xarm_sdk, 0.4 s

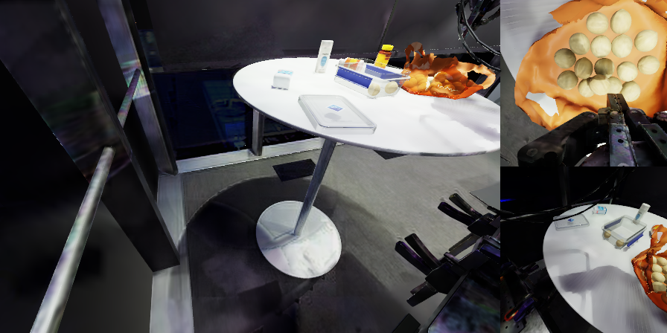R 562 -471 171, -1 0 -100, 95 33 -1, 3. Camera 300 522 226, 63 -44 -64, -54 -84 4
arm.set_servo_cartesian([561.7, -471.2, 171.1, -179.6, 0.2, 109.1])
arm.set_gripper_position(29)

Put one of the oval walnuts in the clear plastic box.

arm.set_servo_cartesian([560.4, -478.9, 109.0, -178.9, 9.5, 118.3])
arm.set_gripper_position(553)
